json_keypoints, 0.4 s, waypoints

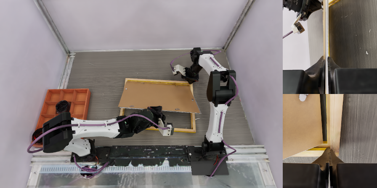R 432 -273 36, 3 25 -97, 100 -9 1, 0. L 191 -63 167, 52 -76 -39, -52 7 -85, 6. Camera -172 15 954, 50 2 -87, -1 -100 -2
{"right": {"points": [428.4, -302.8, 151.9, 422.4, -272.3, 35.6, 442.4, -274.0, 35.9]}, "left": {"points": [128.0, 28.1, 214.0, 183.9, -62.1, 156.4, 197.3, -64.0, 178.1]}}

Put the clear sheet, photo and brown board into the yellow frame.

{"right": {"points": [429.1, -302.6, 146.9, 420.7, -271.8, 30.8, 440.7, -273.5, 30.7]}, "left": {"points": [134.8, 26.3, 214.3, 192.5, -64.2, 159.7, 203.1, -65.7, 177.1]}}
